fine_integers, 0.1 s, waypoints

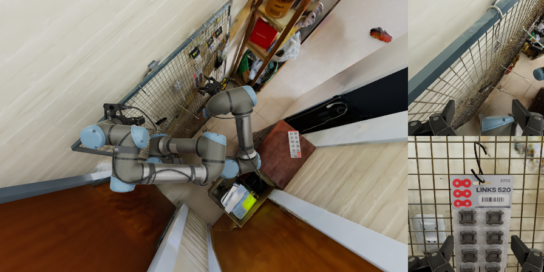R 640 -35 484, 67 74 -9, 74 -67 0, 87. L 259 285 811, 47 0 -88, 0 -100 0, 88. Camera 64 -77 1578, 14 0 -99, 3 -100 0
64031,-3489,48408,-18166,-8104,-16531,8655,25898,28519,81107,-30459,-2,-7631,8759

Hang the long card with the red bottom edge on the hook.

60836,-7110,48774,-18141,-8099,-16562,8760,25898,28520,81109,-30458,-2,-7631,8760
